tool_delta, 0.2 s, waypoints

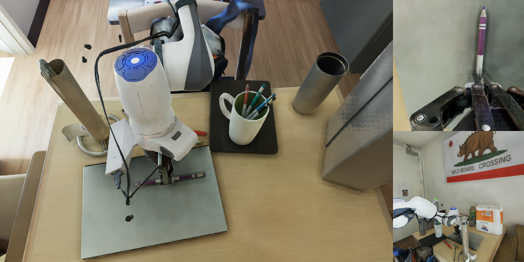R -74 631 187, 7 96 -25, -14 26 96, 7. Camera 667, -1 89 45, 100 1 0

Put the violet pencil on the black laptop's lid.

R499497502499502498493
